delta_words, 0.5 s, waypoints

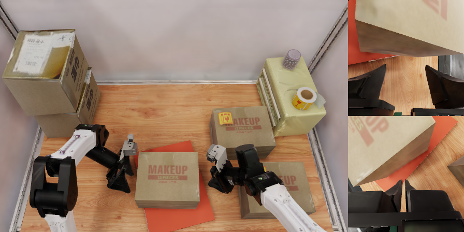R 122 928 263, -70 67 25, 53 26 81, 7. L -164 961 279, 80 52 -31, 4 -56 -83, 87. Camera 1027, -1 87 49, 100 1 0

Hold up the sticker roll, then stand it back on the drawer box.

R right 43 up 56 away 30 tipaway 5 cw 5 tipright 11 open 6 L right 2 up 13 near 3 tipnear 3 ccw 1 tipright 2 open 1
